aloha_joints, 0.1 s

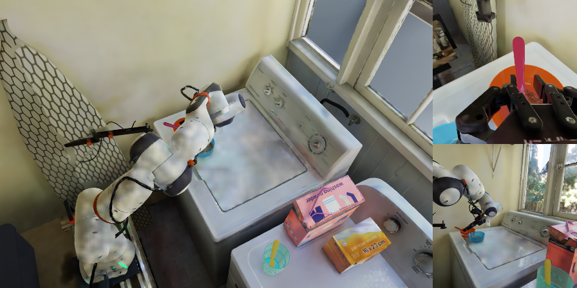R joints -13 45 45 -88 16 95 57, 469 370 59, -67 45 -59, 55 83 0, 33. Camera 187 -542 1178, 27 53 -80, 89 -46 0
[-0.222, 0.781, 0.782, -1.528, 0.280, 1.659, 1.001, 0.38]

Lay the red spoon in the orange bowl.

[-0.228, 0.763, 0.792, -1.496, 0.292, 1.616, 1.021, 0.38]
